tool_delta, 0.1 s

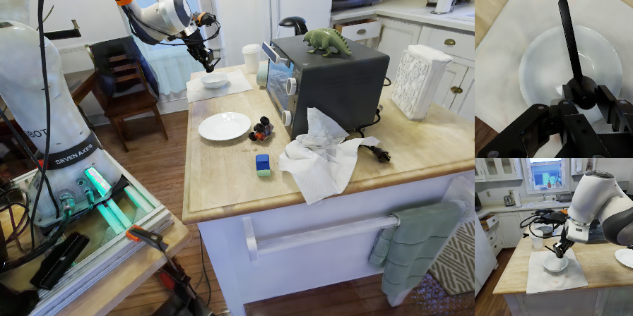R -160 289 1041, 24 91 34, 75 5 -66, 30. Camera 392, -7 61 79, 99 12 0

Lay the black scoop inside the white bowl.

R501500501500500500470
